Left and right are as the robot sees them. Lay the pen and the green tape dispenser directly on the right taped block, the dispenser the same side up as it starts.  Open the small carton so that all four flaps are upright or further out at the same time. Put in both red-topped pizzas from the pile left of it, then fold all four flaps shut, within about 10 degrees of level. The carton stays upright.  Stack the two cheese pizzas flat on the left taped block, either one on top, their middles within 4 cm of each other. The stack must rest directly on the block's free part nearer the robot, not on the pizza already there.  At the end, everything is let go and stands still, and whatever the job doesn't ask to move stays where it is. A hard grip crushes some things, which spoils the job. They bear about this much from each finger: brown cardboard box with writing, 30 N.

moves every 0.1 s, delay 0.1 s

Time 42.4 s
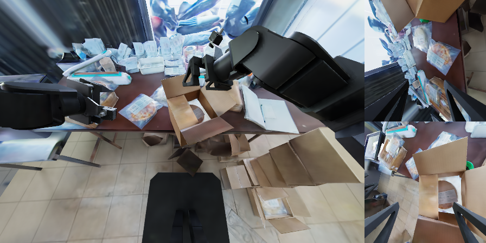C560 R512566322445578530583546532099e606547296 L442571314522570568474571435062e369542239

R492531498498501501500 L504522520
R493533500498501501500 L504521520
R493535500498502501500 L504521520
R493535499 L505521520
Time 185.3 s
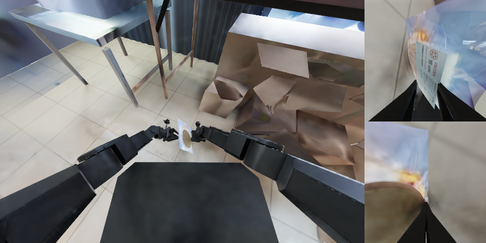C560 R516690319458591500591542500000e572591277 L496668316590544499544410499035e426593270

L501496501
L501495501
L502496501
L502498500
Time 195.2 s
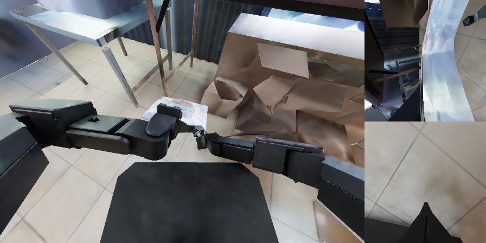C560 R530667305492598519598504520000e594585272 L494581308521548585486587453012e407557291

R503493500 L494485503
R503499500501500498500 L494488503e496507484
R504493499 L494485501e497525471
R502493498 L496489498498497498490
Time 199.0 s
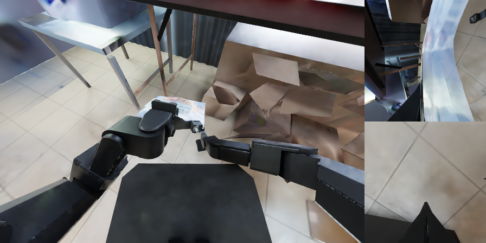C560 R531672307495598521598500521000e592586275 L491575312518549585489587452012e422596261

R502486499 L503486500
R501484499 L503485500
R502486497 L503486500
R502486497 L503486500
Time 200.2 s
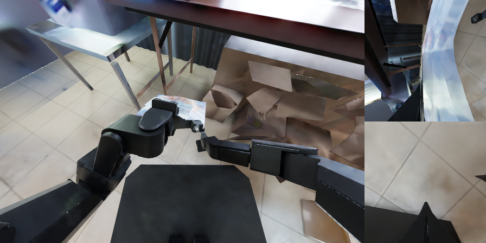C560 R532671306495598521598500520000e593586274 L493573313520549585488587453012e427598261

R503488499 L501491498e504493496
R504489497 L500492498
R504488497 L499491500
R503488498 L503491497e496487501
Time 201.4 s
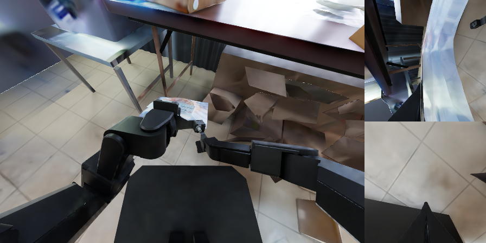C560 R529675296495598521598501519000e590590264 L491578304522550584491586451012e426603251

R505484499 L496487502
R505484498 L496486502
R505484499 L496486502
R504484499 L496486502
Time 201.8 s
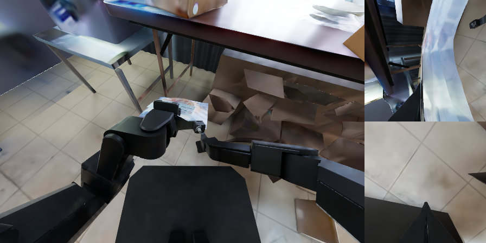C560 R532671302495598521598501521000e594586272 L494574308520550584491586450012e430600254

R504486497 L496489502
R504487497 L496488502e507493496
R503487498 L497488502e504491496
R504487499 L502487499
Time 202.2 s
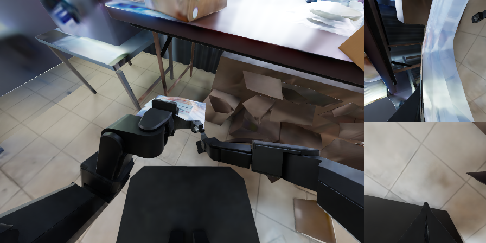C560 R534673300495598521598501521000e596588270 L494576308519549585488587452012e432602253

R504485500 L501488499
R504485500 L500488499
R505487498 L500490499
R505488498 L500490499e508494494
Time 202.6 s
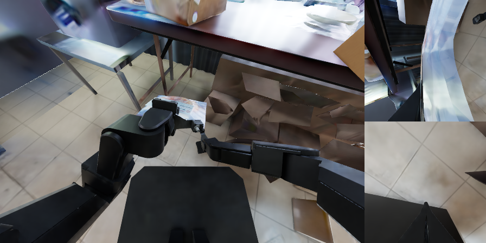C559 R534670303495598521598501521000e596586273 L495573311519549585488587452012e433600256

R504488499 L502490498
R504487499 L501490497
R504484500 L500487498
R504485498 L501488498
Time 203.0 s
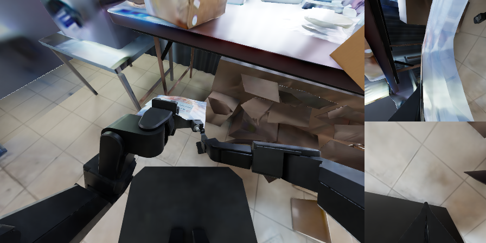C560 R532671300495598520598501521000e594587271 L492574309519549585489587452012e432602253

R505485498 L501488498
R505486498 L501488498e497486500
R505485499 L501488498e497485500
R505484499 L500487499
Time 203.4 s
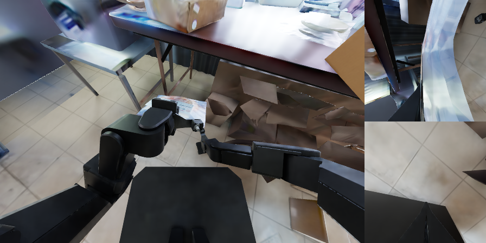C561 R534671298495598520598501521000e596587269 L494574308519549585490587452012e434602252

R506485495 L499488499
R506485495 L499488499
R504485496 L499488499
R500484500 L500488499
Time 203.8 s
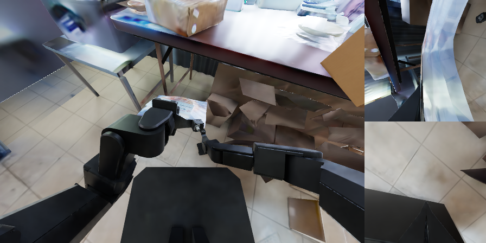C560 R531671296495598520598501521000e593586267 L490573307520550585490587452012e430601251

R500483501 L500487499
R502485497500500499500 L500488499
R502486497 L500487499
R500486497 L499487499e496484502
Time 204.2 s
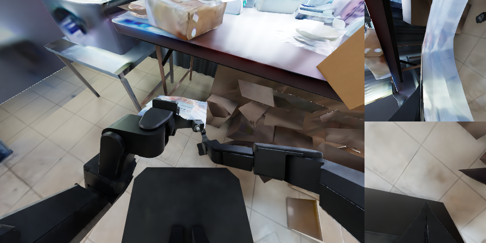C560 R533674302496598521598500520000e595589273 L493576313521550584489587452012e431604258

R500486498 L499487499e495484502
R500485499 L499487500
R502489492499500500500 L497490500
R502489492 L497491500e506493494
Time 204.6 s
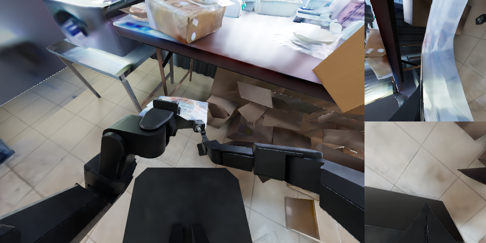C560 R533673295496598521598500521000e595588268 L493575306520550584491587451012e432603251

R502490494 L497490500e506493495
R501489499 L497489501
R502488501 L501489499
R501489501 L502491498e506494496
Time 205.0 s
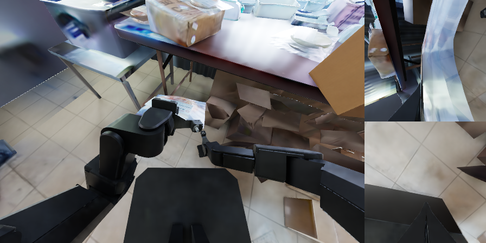C560 R532670298496598520598500520000e594585270 L491572312520549585488587452012e432600256

R504491495499501500500 L501492497e500491498
R504491495 L501491498
R503490495 L500490498
R501489500 L502489498e496488500
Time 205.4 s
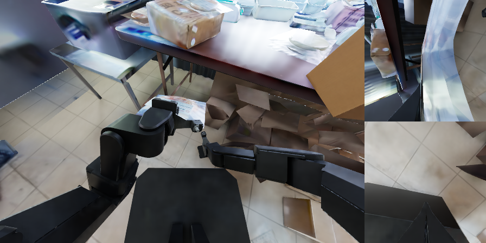C560 R533670297496598519598500520000e594586270 L491572312519549585488587452012e434601255

R501486500 L501487498e492484502
R503489492499501500500 L500488498
R503489492 L497488500
R503488493 L497487500
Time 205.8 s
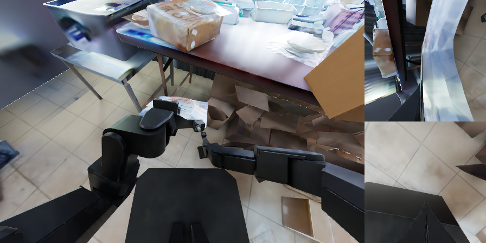C560 R533674291496598518598500520000e595589266 L493575308520550584490587451012e435605251

R502486500 L497487500e492483502
R502484502 L497487500e492483502
R504488493499501500500 L497488500
R504488493 L497487500
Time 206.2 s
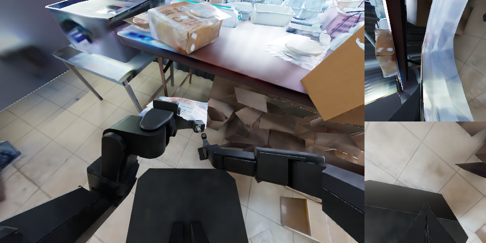C560 R534674286496598518598500520000e596589261 L493575303520550584490586451012e435604246

R503487494 L497487500
R501485500 L497487500
R500484502 L497486500
R503488493499501500500 L497487500e492483503
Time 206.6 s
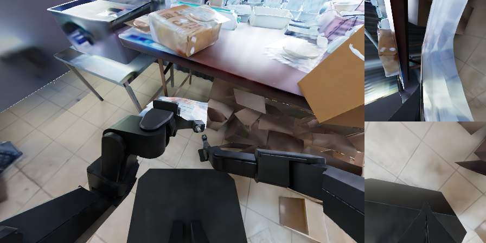C560 R537673291496598517598500520000e598589267 L495574310520550584490586451012e437603253

R503488493 L497487500e491483504
R502487494 L497487501
R501485500 L497485502
R501485501 L497485502
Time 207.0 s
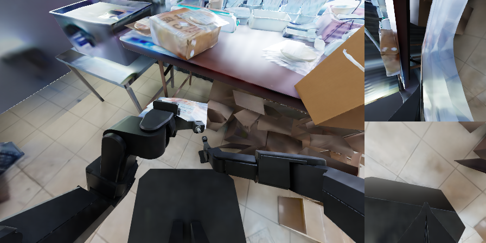C560 R534673285497599517598500518000e595589261 L492574306521551584490586450012e432602250

R503490493499501500500 L497487502
R503490493 L497487502e505491498
R502490494 L497487502e505491499
R502488499 L498487502
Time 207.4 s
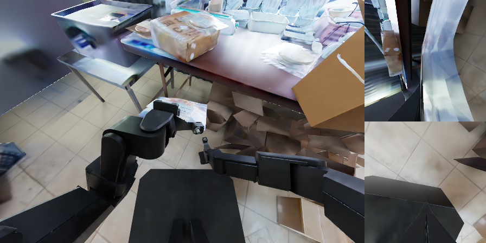C560 R537673287497599516598500520000e599588265 L494574309518551584488586451012e436602251

R501488501 L501488500
R501489502 L503488499e508494498
R504493493499501500500 L503490498e503491499
R504492493 L503489498
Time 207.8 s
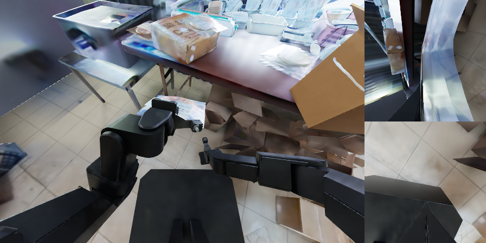C560 R534672288497599516598500519000e596588266 L490573312518550585488587452012e435602253

R504492494 L502489498
R501490500 L503488498e499488500
R502488501 L502490497e493485500
R501488500 L501490497
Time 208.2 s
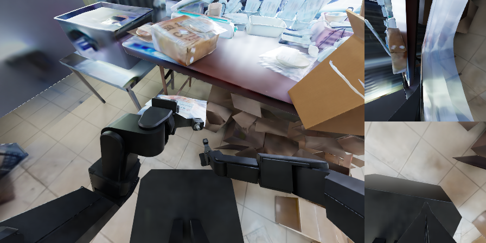C560 R534677281497599516598500519000e596592259 L491575306520549585490587452012e436606248

R503492492498501499500 L498491499
R503492492 L498490500
R501492494 L498489500e497488500
R501489498 L502489498e496486500
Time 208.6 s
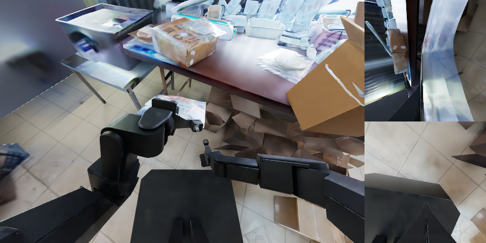C560 R538676284498599514598499518000e600591263 L494575312519549585489587452012e439604253

R502486500 L501487498
R501488500 L500489499
R501491500 L499492499
R501494500 L499496499
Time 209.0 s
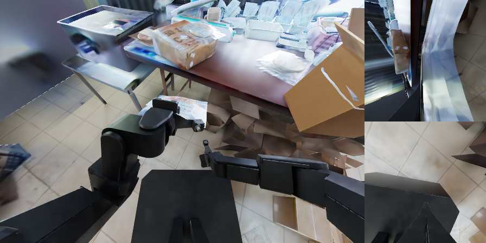C560 R538675283498599514599500517000e599591261 L494574310521549584488587452012e438604253

R501498500 L499498499e497497500
Le496498500
hold
R502499500
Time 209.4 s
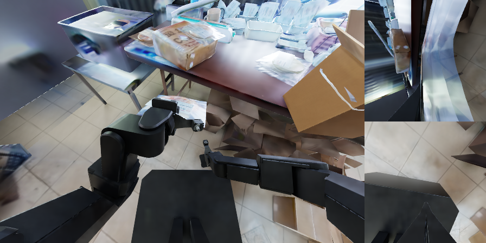C560 R538676283498599514599500517000e599591261 L494574311520549585488587452012e438604253

L501499499
Le496498500
L501499498e496497500
L502499499e496497501
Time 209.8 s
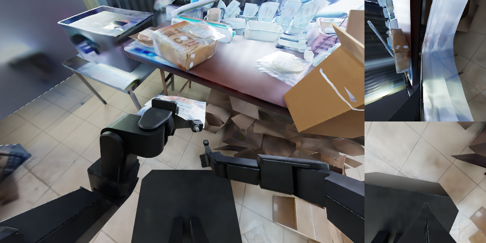C560 R538676283498599514599499517000e599591261 L493574311520549585489587452012e437604253

hold
hold
hold
Le496497501
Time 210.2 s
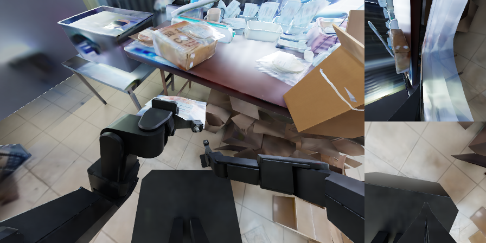C560 R538676282498599514599499517000e599591261 L494575310520549585487587452012e438604253

R499498501 Le495497502
Le494496502
Le494496502
Le493496502
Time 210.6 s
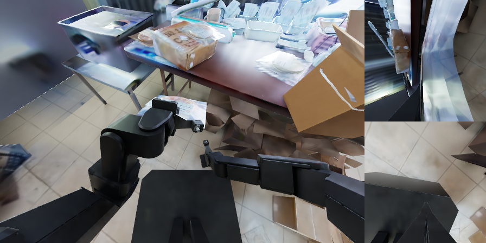C560 R538676282498599514599499517000e599591261 L494574310520549585488587452012e438605253

Le493496502
Le493496503
Le492496503
R502500491500501501500 L500497500e504498497
R502497491 L500494500e503494498
R503495491 L501491500e499490499
R503491497 L499489500
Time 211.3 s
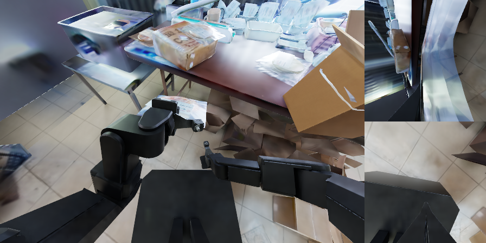C560 R537671279497599514598501518000e599586259 L493569309520549585490587452012e440600250

R502489501 L499488499
R504494492499503499500 L498491500
R504494491499503499500 L498491500e500490499
R502494492 L499490500
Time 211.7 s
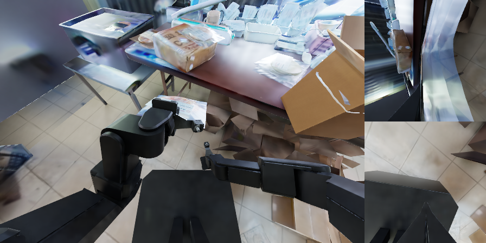C560 R537674277498599513599500515000e598588258 L492572310520549584488587452012e439602251

R502490498 L500489500
R502487502 L500487500
R505491493499502500500 L500487500
R504491493 L500487500
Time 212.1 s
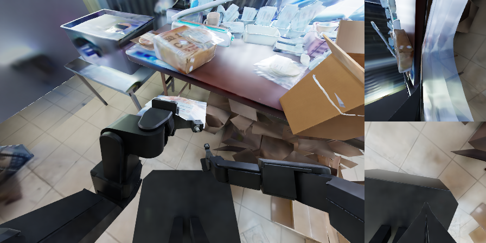C560 R540676276498599513599500517000e601591258 L495573309519550585489587452012e442604249

R505491493 L500487500
R503489498 L500487500e495485502
R503489500 L499488500e501490500
R505494491500502499500 L499490500
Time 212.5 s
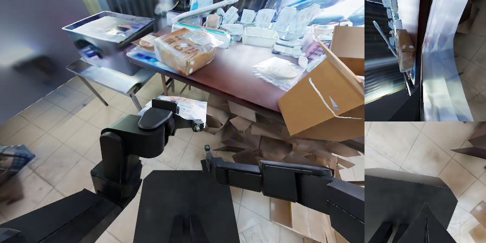C560 R537679276498599512599500516000e599593258 L492575310519550585490587451012e440606250

R505494491 L499490501
R503494492 L501489500e496488502
R502490500 L500489500e489484504
R503488502 L499487500
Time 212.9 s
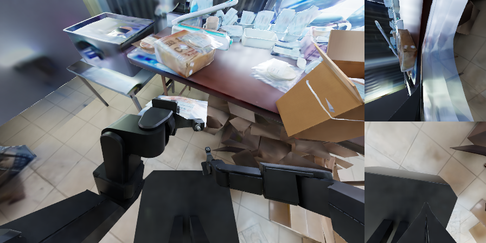C560 R539678271498599512599500514000e600592254 L495574308521550584491587451012e443605249

R505491493499503500500 L496487502
R505491492 L496487502
R505491493 L496487501
R504489499 L496487501
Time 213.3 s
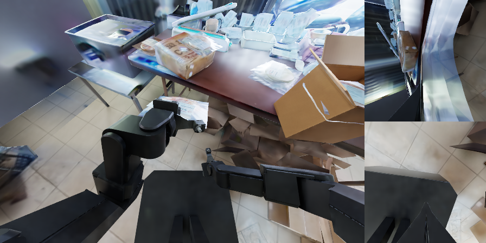C560 R538678271498599510599501514000e599592255 L493573310521550584491587451012e441604250

R503489502 L496487502
R505495493500502499500 L496490502
R506495493 L496490502
R504494492 L496489502e494487503
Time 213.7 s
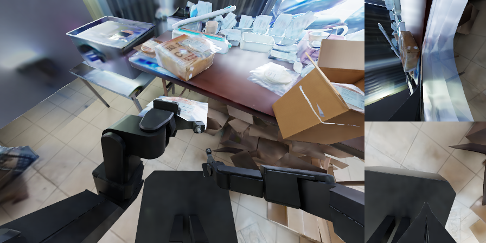C560 R537680268498599511599500512000e597593252 L491574308520550584489587451012e439605249

R504491498 L498488501e493485503
R503488501 L498486501
R505490494499503499500 L497487502
R505490494 L497487502
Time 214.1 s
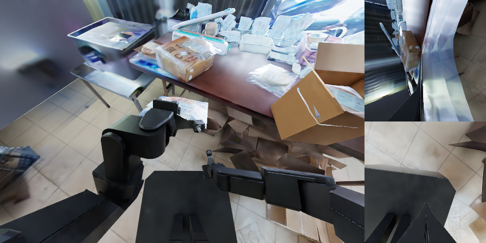C561 R539679265498599510599501511000e600593248 L494573306521550584490587451012e441605247

R504490494 L496487502
R504489499 L496486502
R504489500 L496487502
R506493493 L496489502
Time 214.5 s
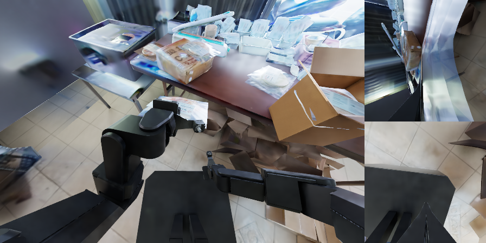C560 R542674266498600510599501512000e603588251 L496568309521550584490587451012e444599249

R506493493 L496490502
R505493493 L496490502
R502491499 L497489502e495487503
R501489500 L498487501e493485503
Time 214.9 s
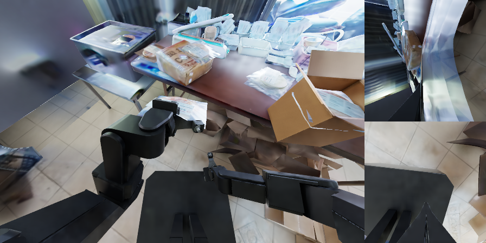C560 R538679265499600510599500511000e598592250 L490572309520550584490587451012e439603250

R502489495499502500500 L498487501
R502489495 L497486502
R502489496 L497487502
R502489499 L497487501
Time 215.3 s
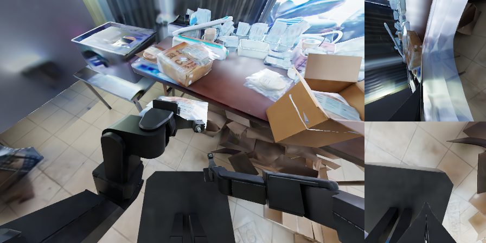C560 R542679265499600509599500510000e602592250 L495572310520550584490587451012e443603251

R502489500 L497487501
R504492495 L497489501
R504492495 L497489502
R504492495 L497489502
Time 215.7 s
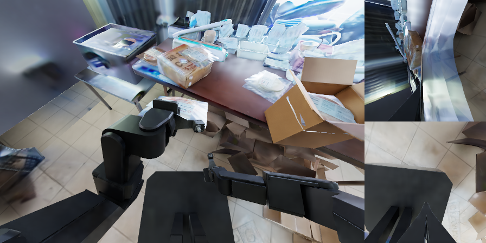C561 R542681260499600509600500510000e602594246 L494574306520550584488587452012e442606247

R502491499 L498488502e494487503
R502489499 L501486500e494485503
R502488497 L501487500
R502488497 L498487501
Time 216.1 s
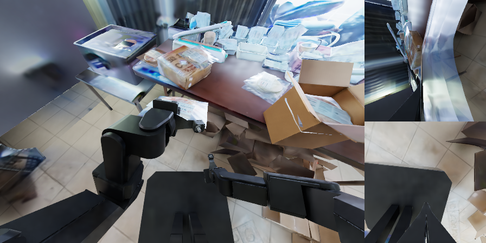C560 R543681260499600509600501510000e603593246 L495573307521550584490587451012e443605248

R502488497 L497487501
R502488498 L497487501
R502489499 L497488501
R502491496 L497490501
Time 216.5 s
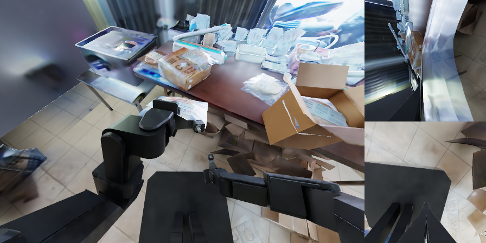C561 R539679259499600509600501510000e599592245 L491572306521550584490587451012e439603247

R502490497 L497490501
R501491497 L499488502e496488502
R502490499 L501487501e494486503
R503488499 L500486500
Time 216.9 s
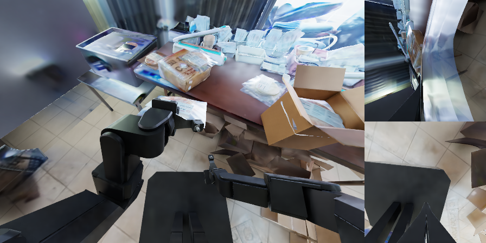C561 R539678258498600509600501509000e599592244 L491572306521550584490587451012e438603247

R502488499 L497487501
R503488499 L498487501
R503488498 L498486501
R502489499 L498486501
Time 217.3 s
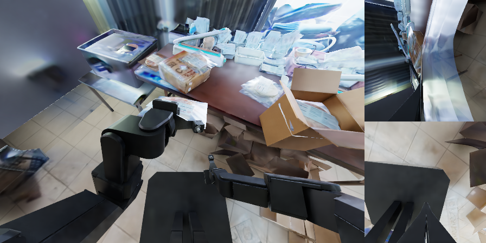C561 R539685258498600509600501510000e600598244 L491578305520550584489587451012e439609246

R503489499 L498487501
R503491498 L499489501
R503491498 L499489501
R502491498 L499488502e497488502
